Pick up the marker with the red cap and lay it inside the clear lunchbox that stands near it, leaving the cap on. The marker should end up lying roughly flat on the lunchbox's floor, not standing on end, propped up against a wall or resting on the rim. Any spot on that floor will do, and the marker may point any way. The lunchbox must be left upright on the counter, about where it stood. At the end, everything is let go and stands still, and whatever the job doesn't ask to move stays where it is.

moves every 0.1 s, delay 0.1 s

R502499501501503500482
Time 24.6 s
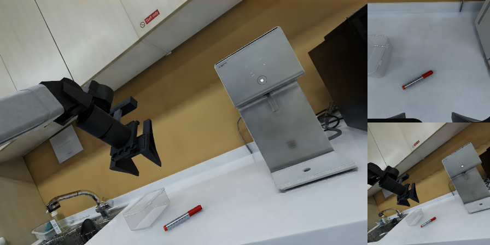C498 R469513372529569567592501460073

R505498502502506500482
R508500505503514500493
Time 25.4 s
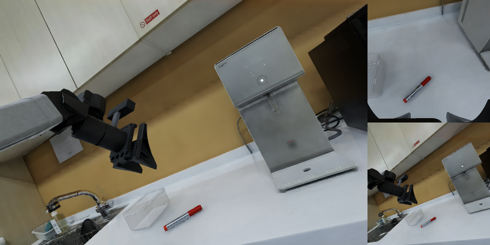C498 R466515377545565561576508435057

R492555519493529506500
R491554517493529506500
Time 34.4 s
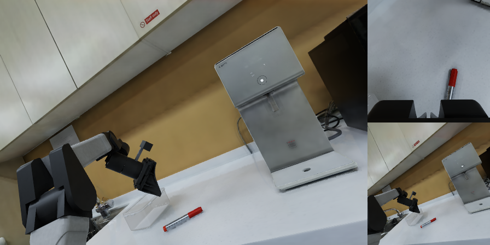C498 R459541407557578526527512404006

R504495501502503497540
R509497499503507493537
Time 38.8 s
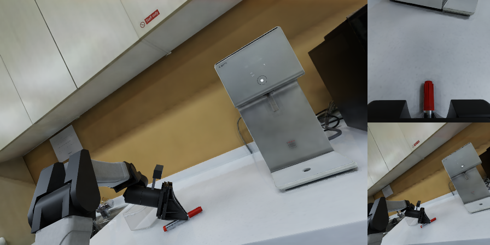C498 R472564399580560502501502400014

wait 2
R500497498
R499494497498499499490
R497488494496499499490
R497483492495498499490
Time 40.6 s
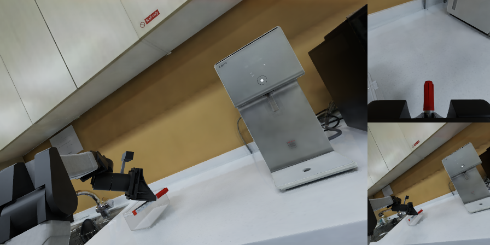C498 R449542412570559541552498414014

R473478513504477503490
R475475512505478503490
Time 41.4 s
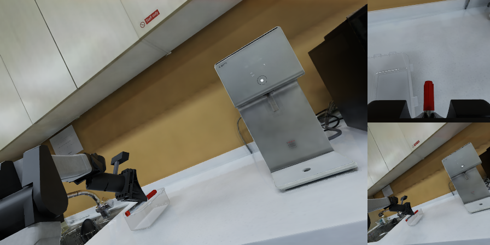C498 R440541417554560559575497434014

R482476503505485503490
R483476502505486503490
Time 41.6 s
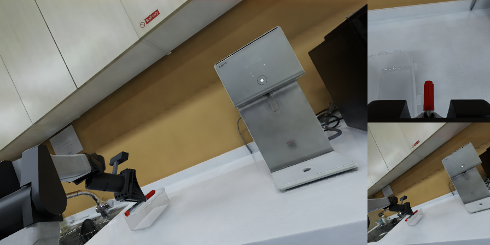C498 R439541418551561561579497438014

R483476502506486503490
R486477501506488503490
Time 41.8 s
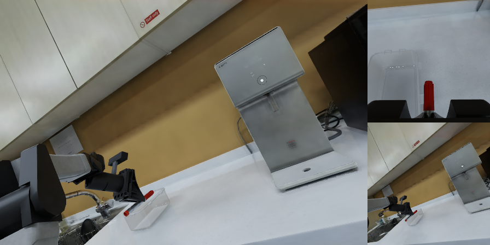C498 R438541418548561563581497442014

R487477500506490502490
R489476501506493502490
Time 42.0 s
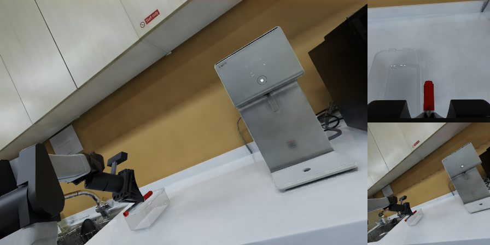C498 R437541419546561565583497444014

R490477500506494503490
R491477499505494503490
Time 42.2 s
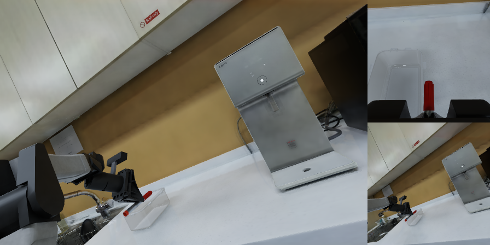C498 R437540419545561565583497445014

R491477499505495503490
R492479499505496502490
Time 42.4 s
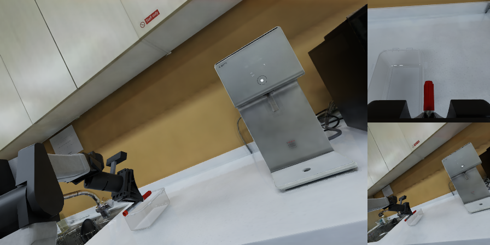C498 R436539419543561567585499447014

R494484500504497501490
R497492501
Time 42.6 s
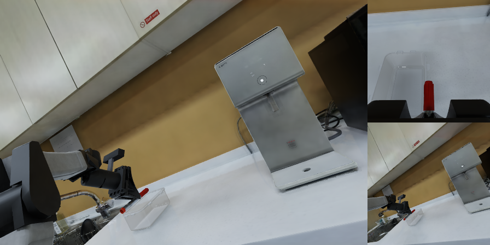C498 R435535418541559570586501448014

hold
R501503501
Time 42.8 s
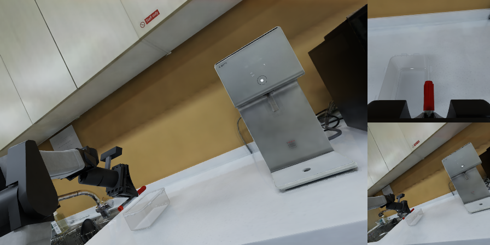C498 R434534418540558571586502449014

R501503501
R502503501
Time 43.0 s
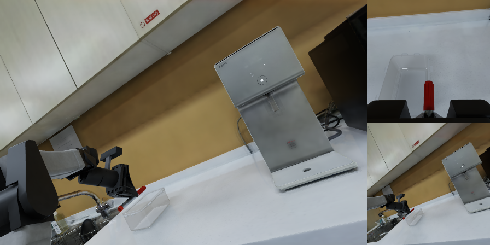C498 R434534418540558571586502449014

R502503501
R502503501
R501503501
R501503501
R501503501
R501503501
R501503502
R501503503
R500504510
R499505517
R497507530499500499490
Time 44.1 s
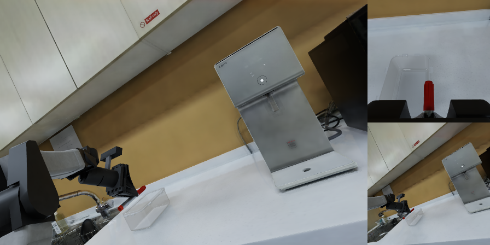C498 R434534421540558571586503449014

R497510537499500498490
R498510526498500498490
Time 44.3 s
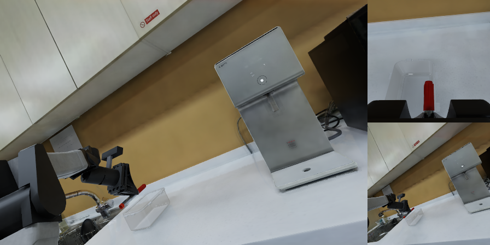C498 R433533428540556573586504450014

R499514524497500498490
R500513526498500497490
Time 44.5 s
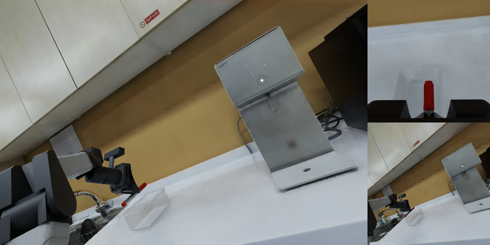C498 R432535432540556573587504450014

R500510525
R500515522
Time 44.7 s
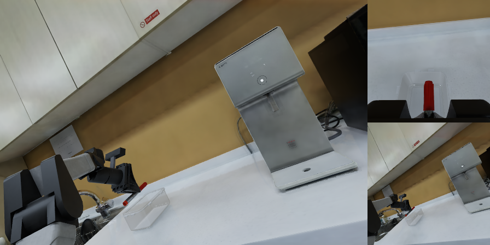C498 R431535438539553575587505451014

R501518519497500498490
R501517520500501499490
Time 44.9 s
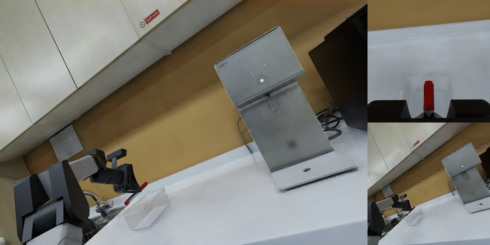C498 R430536442539553575587505451014

R501519518501501500490
R502525513500501500490
